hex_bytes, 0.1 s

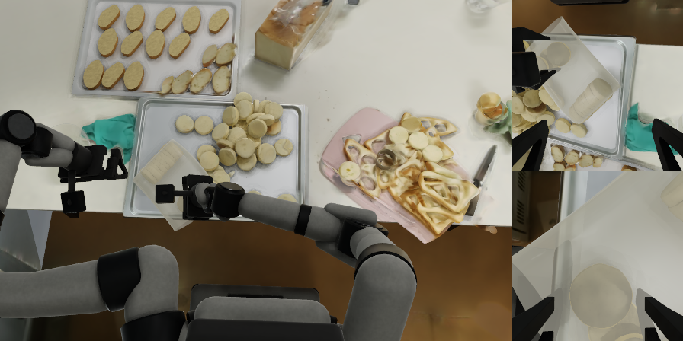R -161 1173 335, -45 89 7, -5 -10 99, 60. L -321 1002 348, 32 95 -2, -95 32 3, 89. Camera 1204, 1 94 34, 100 -1 0

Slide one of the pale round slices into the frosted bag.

7FE7FF817800800800511800800800800800800023
